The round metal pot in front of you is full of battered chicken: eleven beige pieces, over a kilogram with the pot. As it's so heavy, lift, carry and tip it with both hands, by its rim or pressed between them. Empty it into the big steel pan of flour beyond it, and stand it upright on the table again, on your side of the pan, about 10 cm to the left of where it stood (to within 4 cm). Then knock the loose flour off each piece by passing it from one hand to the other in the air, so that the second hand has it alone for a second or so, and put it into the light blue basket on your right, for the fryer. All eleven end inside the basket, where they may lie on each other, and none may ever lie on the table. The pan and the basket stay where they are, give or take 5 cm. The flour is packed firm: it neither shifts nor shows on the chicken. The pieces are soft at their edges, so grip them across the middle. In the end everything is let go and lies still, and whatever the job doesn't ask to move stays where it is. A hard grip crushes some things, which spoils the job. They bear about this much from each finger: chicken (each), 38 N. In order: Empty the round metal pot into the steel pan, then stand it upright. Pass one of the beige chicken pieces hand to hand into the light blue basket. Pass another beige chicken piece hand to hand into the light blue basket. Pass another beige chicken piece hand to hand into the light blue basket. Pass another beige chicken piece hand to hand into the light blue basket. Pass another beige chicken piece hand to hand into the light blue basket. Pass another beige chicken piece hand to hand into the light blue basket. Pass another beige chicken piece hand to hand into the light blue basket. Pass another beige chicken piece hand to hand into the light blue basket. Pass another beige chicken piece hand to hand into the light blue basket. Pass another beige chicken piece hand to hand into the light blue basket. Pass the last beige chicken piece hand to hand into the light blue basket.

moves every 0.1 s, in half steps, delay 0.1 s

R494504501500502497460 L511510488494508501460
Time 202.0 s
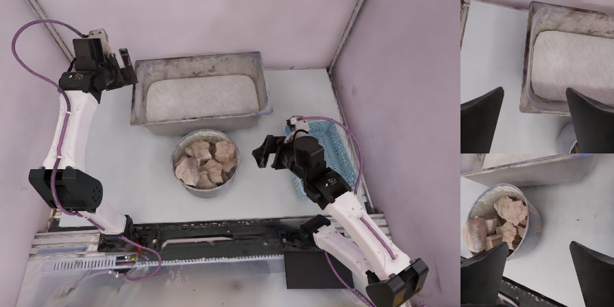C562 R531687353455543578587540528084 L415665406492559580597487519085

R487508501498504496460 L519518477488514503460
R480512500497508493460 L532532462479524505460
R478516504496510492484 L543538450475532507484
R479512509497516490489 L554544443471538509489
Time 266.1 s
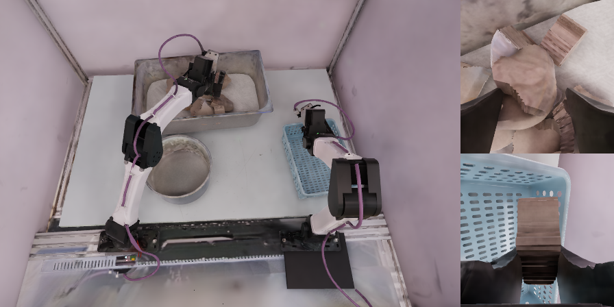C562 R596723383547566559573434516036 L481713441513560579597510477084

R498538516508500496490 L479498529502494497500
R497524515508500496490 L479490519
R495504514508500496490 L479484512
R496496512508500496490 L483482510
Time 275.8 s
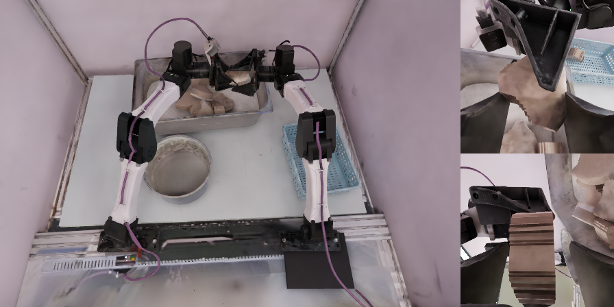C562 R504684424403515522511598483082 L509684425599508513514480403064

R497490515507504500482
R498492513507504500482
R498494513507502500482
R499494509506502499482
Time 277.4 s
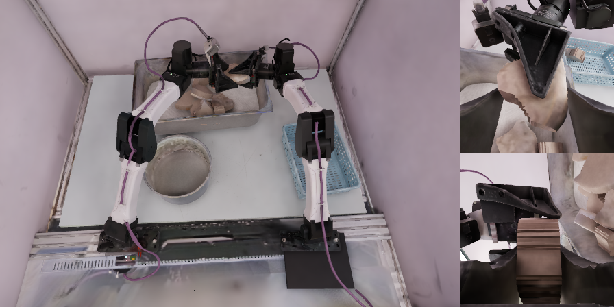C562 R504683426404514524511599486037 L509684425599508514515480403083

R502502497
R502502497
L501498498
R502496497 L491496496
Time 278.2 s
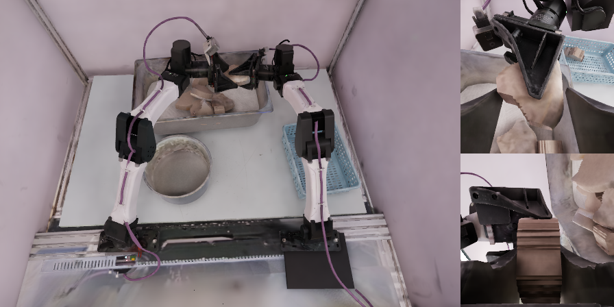C562 R504685426404514524511598484036 L507683424599508513514481403084

R570472474509500484490 L409508489496496505500
R585462465515500476490 L417522482491494513491
R585456458518498468490 L425536473484492523491
R578458450520498465490 L431554465475492531489
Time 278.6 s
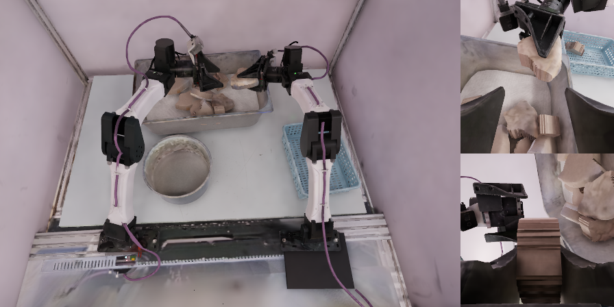C562 R513686424406521526518597485036 L494680423598511516518481404079

R574466445520498462490 L431568463468488538495
R572480438515500459490 L425578463465484541500
R573482439514500461490 L420576467466482544500
R575484441514500461490 L417568465467482545500
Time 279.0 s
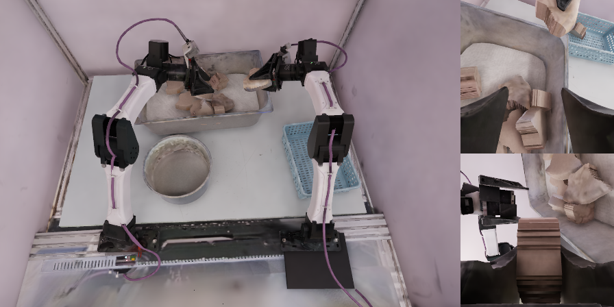C562 R524683419410534528534594492036 L486686418594528518525474407071

R576484439514500461490 L415558464468482544500
R576484436515500462490 L415556461468482544500
R572484434514500463490 L413558460468484544500
R572490431513498465490 L418556460470484542500
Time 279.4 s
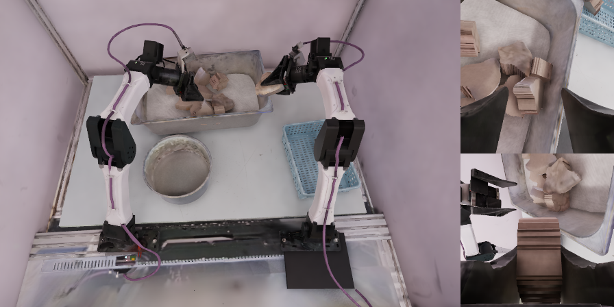C562 R535682412418547532550587498036 L475693414586548520538468413071

R570498430510500465490 L421552463471484541500
R569506431506500467490 L442546471476488530500
R567512430505500466490 L460532481483492520500
R566508432506500467490 L475520490489496512500
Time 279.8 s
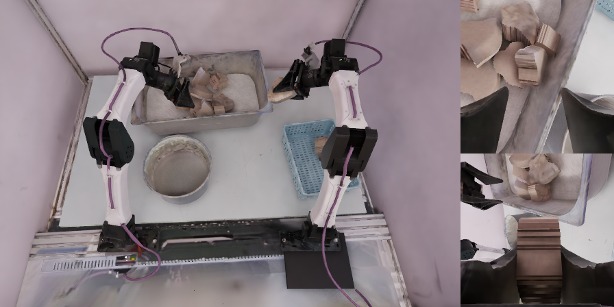C562 R545680404427557537562578503036 L467698409575563518548467419071

R567508430506500467490 L484514496493496507500
R566508429505500469490 L487514498495496504500
R566508429505500469490 L488520499495496504500
R563510430504498471490 L490520497493498503500
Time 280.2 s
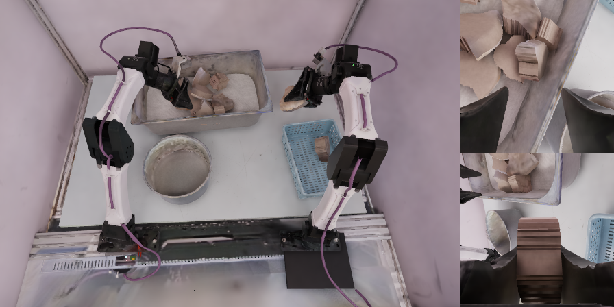C562 R554681395436565541573568505036 L465697409573566518549468419071

R561512428504498471490 L492518497493498503500
R561512428505498472490 L495516496
R561514428504498474490 L500514497
R561514428504498474490 L501512498
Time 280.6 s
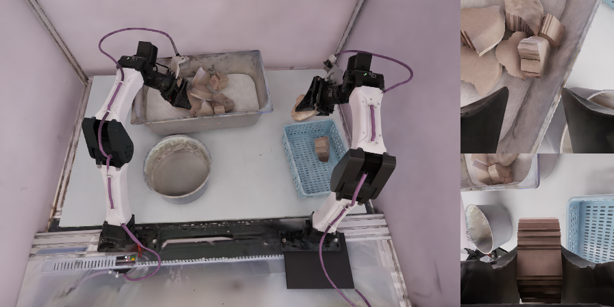C562 R563682386446571545581558507036 L464698409572567519551467420071

R559514429503498472490 L501512498
R557516428502498474490 L501512498
R554516428500498476490 L503512500
R539514446498498482490 L502510501
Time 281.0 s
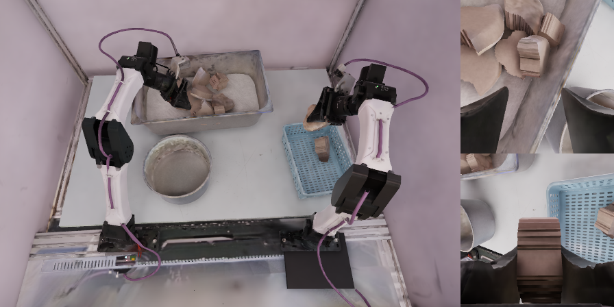C562 R573683376457575550589545509036 L464698408572567518551467421071

R535514451497498483490 L502508501
R530516455498498486490 L502506501
R528518454497498488490
R526512460495498489490
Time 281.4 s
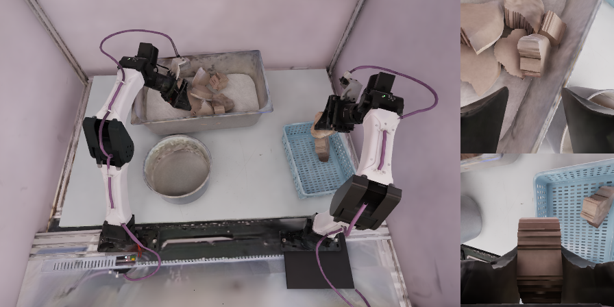C562 R577684371462577551591539509036 L464700408572567517551466421071

R522508466497498490490
R517510470496498492490
R515514469495498494490
R514510471495498494490
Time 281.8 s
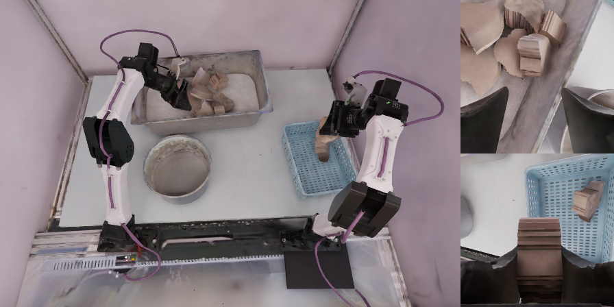C562 R580684368466578553593535510036 L464700408572567517551466421071

R514510471496498495490
R514510471494498495490
R510510473492498497490
R507508480494498498490
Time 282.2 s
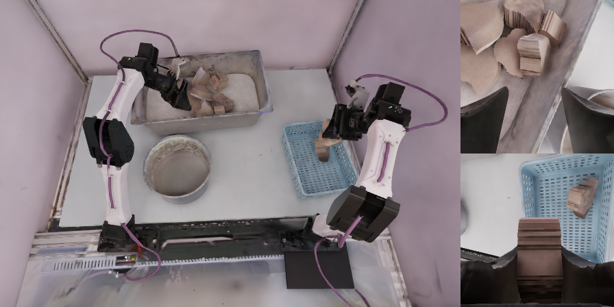C562 R583684365468578554594531510036 L464700408572567517551466421071

R503508482493498500490
R500508483492500501490
R499508484492500501490
R499508484492500501490
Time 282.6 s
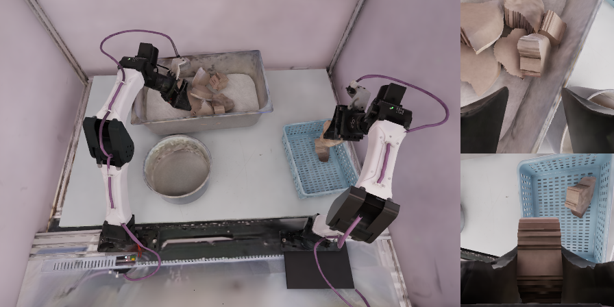C562 R583685365469578554595530511036 L464700408572567517551466421071

R499508487493500503490
R500506490
R499504494
R500502497
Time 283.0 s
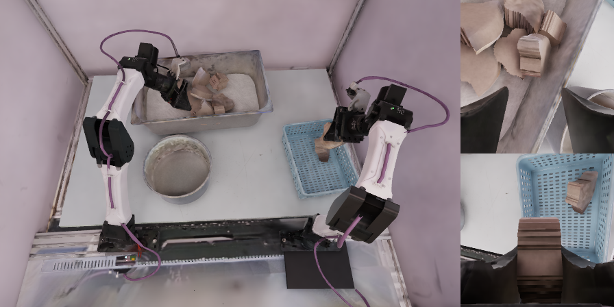C562 R583685363468579552595531510036 L464700408572567517551466421071

hold
hold
hold
hold
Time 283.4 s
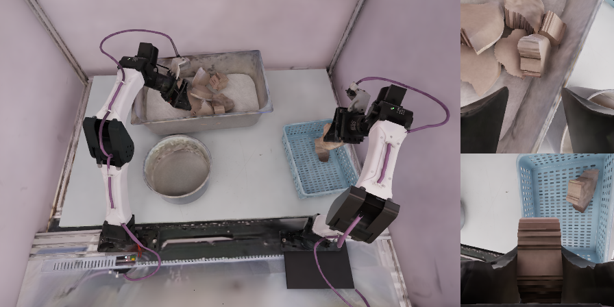C562 R583685363468580551594531510036 L464699408572567517551466421071

R493514513501500506490 L506502499499494504513
R486526522499502512490 L510504500499488509513
R476542537499504519490 L517508500497478515510
R470548552501506526490 L522510501496472519500
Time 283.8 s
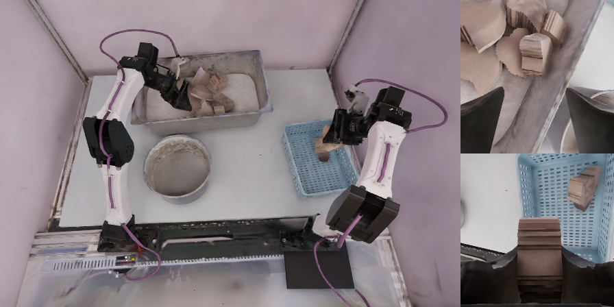C562 R583688362467580550594533508036 L464700409570569518553466422084

R463552565502506531490 L532514503499474519500
R460552570504506532490 L535508510504476515500
R459548574505506534490 L536514519507482510500
R457546573508508533490 L535522523508486506500
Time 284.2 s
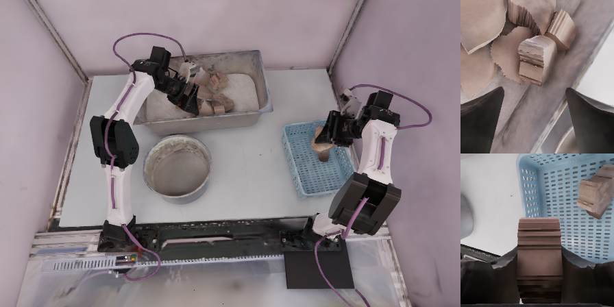C562 R579698367459578548590544504036 L469706408562576521562468429084

R456544574508508533490 L537528527508490503500
R456544572507508535490 L540540526504492501500
R455542573509506536490 L534542522502494501500
R456544572509506536490 L524542518500494500500
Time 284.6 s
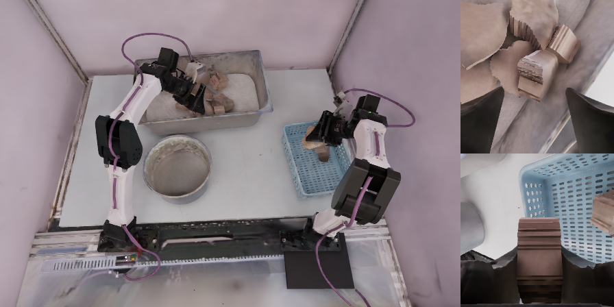C562 R574707375451573549583556499036 L474708411561576525565471429084

R459546564508506533490 L513526512
R462546559509504529490 L509510509504494501500
R472552546509502521490 L506508505
R479556536509500514490 L506510502
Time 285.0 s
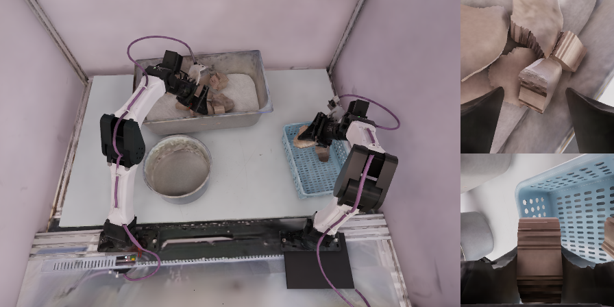C562 R571717381445567550575566495036 L475712413560576525566471430084

R483562527510500510490 L506506502
R485564524510498507490 L506502502
R485552524511498505490 L507500500
R485538524511496505490 L504496501
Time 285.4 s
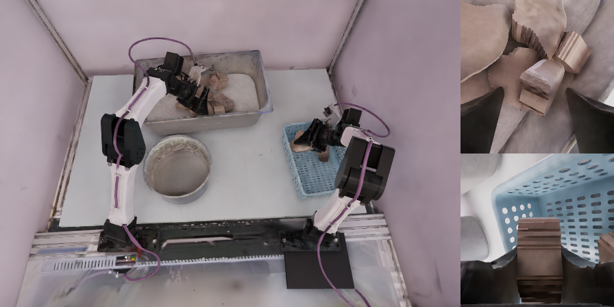C562 R570728381443565550573568494036 L476714413559576526567471431084

R485516524511496505490 L502492501
R485502521511496505490 L500492500
R486496517508496506519 L501492498501502498491
R483494513507496507519 L501492498501502498491
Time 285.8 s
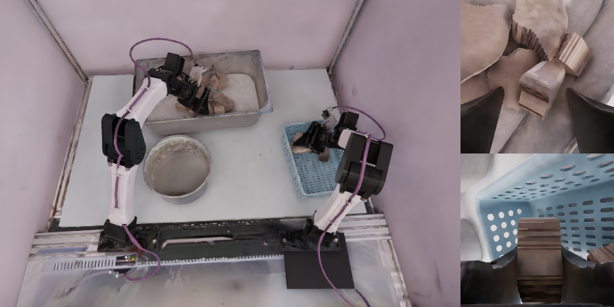C562 R570732383444564552573568496036 L476714413559576526567472432083

R483494510505496506516 L501490498501502498482
R483496510505498506500 L500492497500502500482
R485498507 L500492497500502500482
R489500505 L500492497500502500482
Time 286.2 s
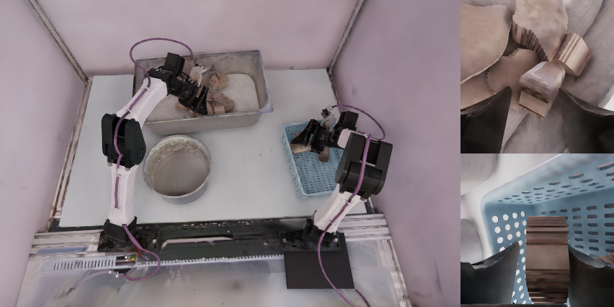C562 R569732384442562553573569498053 L476714413559576526567472432060

R494500501 L500492497500502500482
L498492499500500500482
L498494503503500500482
L498494503503500500482
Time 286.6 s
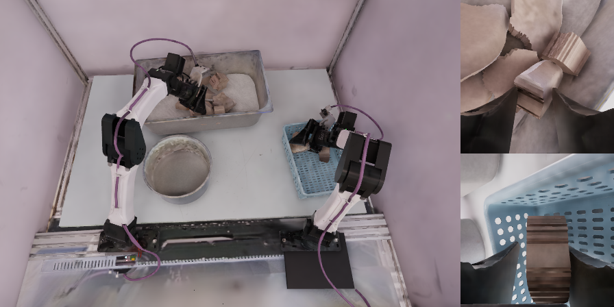C562 R568732384441561553571570499053 L476714413559576526567471431045

L498492503503500500482
L498494503503500500491
L499494502503500500491
R511498498 L497480500503500500491
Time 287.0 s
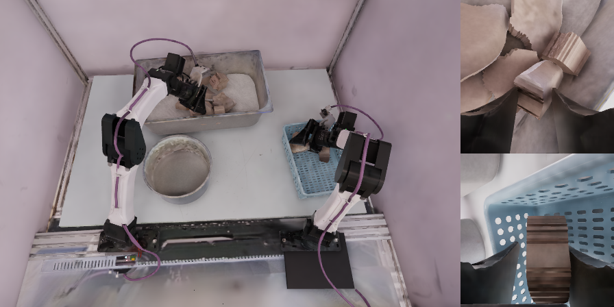C562 R568732384441561553571570499053 L476714413559576526567471431044

R521496498 L494466498
R540486492 L488438496
R558474485 L483414493
R555474488 L486424492
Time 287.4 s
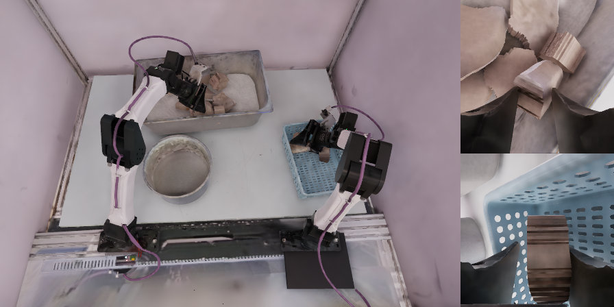C562 R570731383441561553571571498053 L476708412559576526566472431044

R549444483 L486436485492496494490
R538420475 L486454478481494489490
R525396479 L492470477474492484490
R519376487 L500482480469490478490
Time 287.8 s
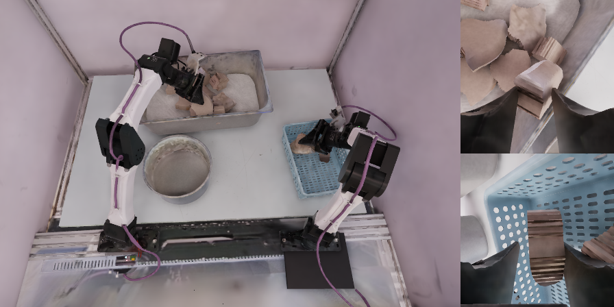C562 R576727381441561552570571496053 L475696411561574528566473430044

R511370491 L507508480463488476490
R503404490 L507522483467490481490
R489418492495498506530 L514522488463488476490
R474426496491498513530 L519516491461486472490
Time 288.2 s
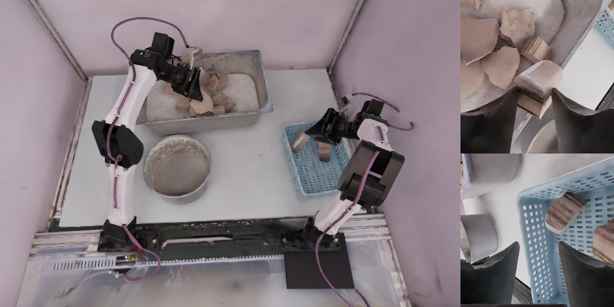C562 R578711382441560554571570499057 L476690409566571525566462435044

R459428510489498519522 L523512492456484466490
R442430522488498526500 L526508494454484462490
R432442525487500532500 L530508499452484461490
R431452527483502534500 L534508505450484459490
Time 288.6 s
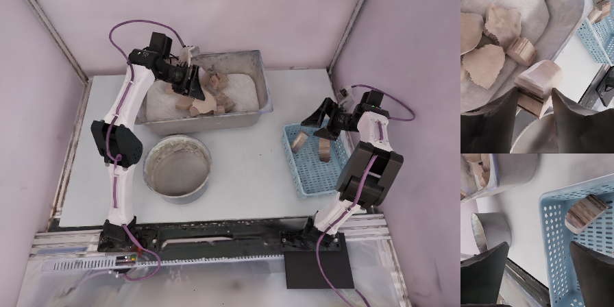C562 R572702384436557552566576499083 L478687406573566520564446446044

R435456532483504534500 L538510512453484459490
R439454540487504532500 L540508516454482457490
R442450547489504532500 L542506523456482458490
R442446550492504531500 L541510525454484457490
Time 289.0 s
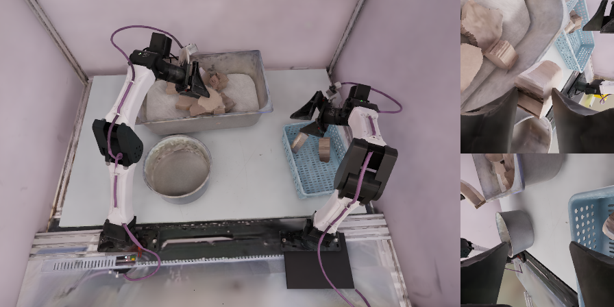C562 R560698388426549546551586490083 L483686406582556516557426464044

R441446551492504531500 L542502528456484458490
R441446551494504533500 L545506530456484456490
R440444553494504533500 L547512534454486457490
R441444554494504533500 L550512536454486457490
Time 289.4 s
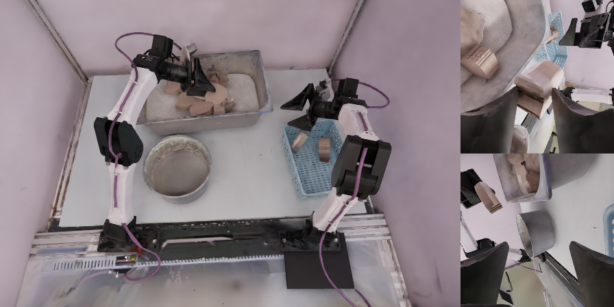C562 R551694393420541544539591485083 L488684409588546516548415480044

R441444554494504533500 L555500540459486458490
R441446554494504533500 L558506542459488458490
R441446554494504533500 L559514545457488457490
R443450552494506533500 L563518546459490458490
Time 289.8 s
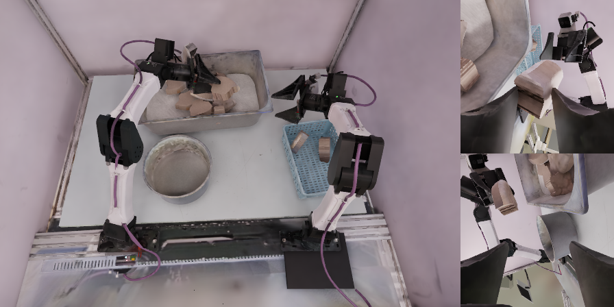C562 R540687400414529542522595480083 L494680415593531519532405500044

R462464539495506524500 L550528536466496468490
R467470535495506521500 L546530536468496472490
R473472535494506518500 L540530534472496475490
R470474535496506516500 L538528532473496476490
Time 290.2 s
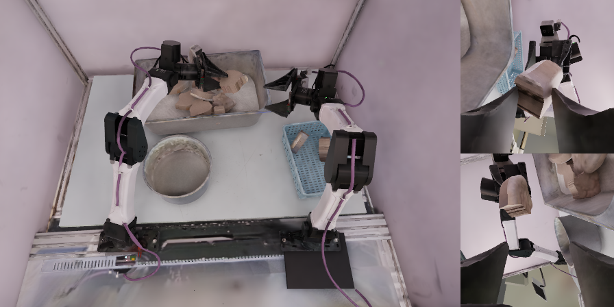C562 R534683403412521542512597477083 L499680419595522520520403512044

R475482528497504515500 L533534526477498481490
R479482526499504512500 L530540524479498485490
R487484525500506510500 L525540523482498487490
R488486523499506509500 L522538524484498488490
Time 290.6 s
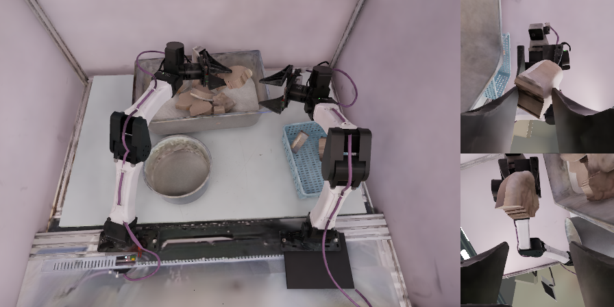C562 R529680406410515541504596474083 L503679422596515521511403520044

R486488522500506507500 L522538524485498489490
R486490522500506507500 L522538524487498491490
R488490523500506507500 L522534524487496491490
R490490525501508506500 L521528525490496490490
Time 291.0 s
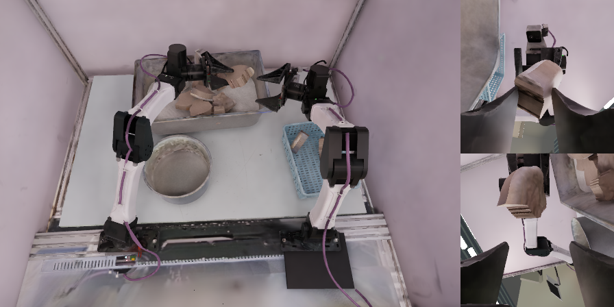C562 R526678407409512540500596472083 L505681423597512521507404526044

R494492523502508504500 L518526523493496493490
R498494520503508502500 L515526521496496495490
R500496520504508501500 L512530518
R503498520504508498500 L510532517
